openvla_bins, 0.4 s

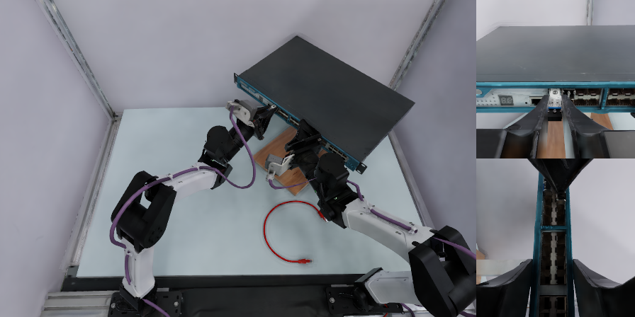R 174 -83 816, -40 -77 50, 0 -54 -84, 42. L 90 -142 839, 66 -74 9, 71 59 -38, 13. Camera 925, -3 -56 -83

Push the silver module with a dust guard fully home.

128 128 128 128 128 128 103 128 127 127 129 129 127 116
